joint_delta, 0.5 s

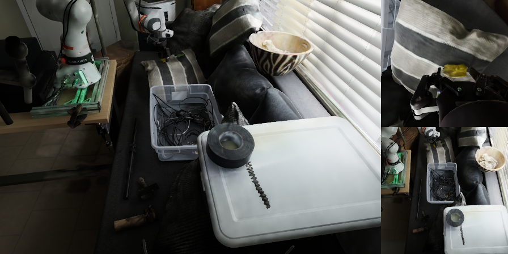R joints 56 55 -6 -104 6 160 16, 414 462 -132, 5 0 -100, -51 86 -3, 87. Camera 366 -1152 624, 11 75 -66, 99 -15 0

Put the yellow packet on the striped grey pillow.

R510395488442493454501501
